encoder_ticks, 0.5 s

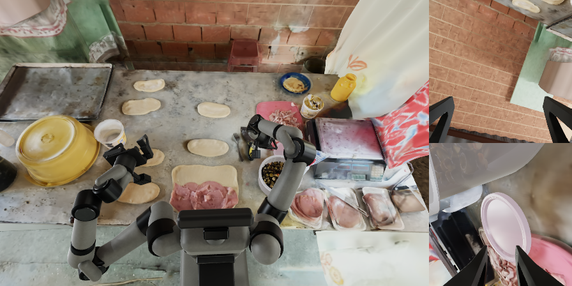R joints 47 168 54 -98 15 -22 -91, 443 -322 68, -23 -72 -65, 43 53 -73, 27. L joints 34 67 127 -140 19 -48 -78, 275 255 445, 94 -1 -34, -11 94 -33, 89. Camera -133 16 1102, 51 -3 -86, -5 -100 1
2586,3955,2662,934,2216,1798,1018,27,2433,2809,3492,454,2261,1497,1160,89

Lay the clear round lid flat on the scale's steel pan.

2591,3965,2656,936,2218,1800,1025,28,2433,2809,3492,454,2261,1497,1160,89
